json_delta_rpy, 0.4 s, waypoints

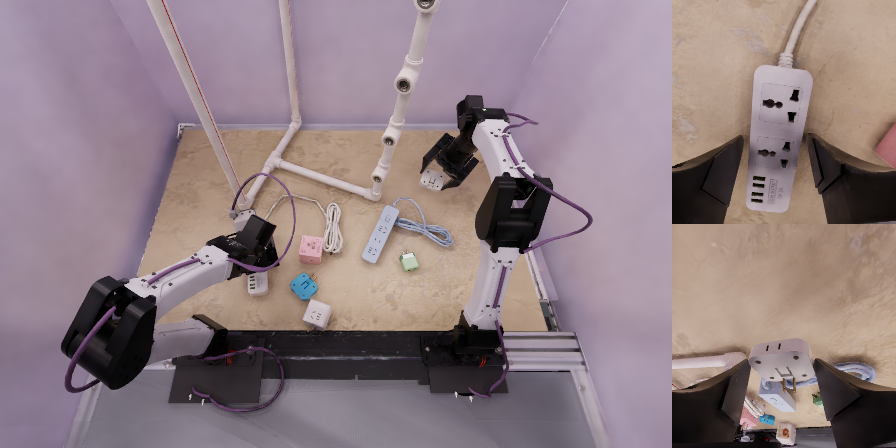R 462 -282 103, 23 9 -97, -64 -74 -22, 71. L 225 227 22, 48 16 -86, 29 -96 -2, 72. Camera -108 10 855, 48 0 -88, 0 -100 0

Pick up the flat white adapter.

{"right": {"grip": 0.34}, "left": {"position": {"x": -14.2, "y": -8.8, "z": 41.4}, "rotation": {"roll": -0.2, "pitch": -0.6, "yaw": -3.8}, "grip": 0.83}}
